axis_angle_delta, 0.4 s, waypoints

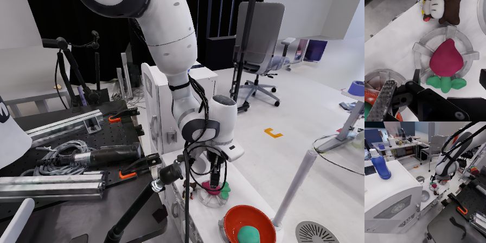R 589 -52 99, -1 0 -100, 50 87 0, 85. Camera 301 -487 701, 29 78 -55, 94 -34 0

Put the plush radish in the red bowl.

position: 0.4 0.2 -6.0; rotation: 0.13 -0.96 -0.25 0.4; gripper: 8.5
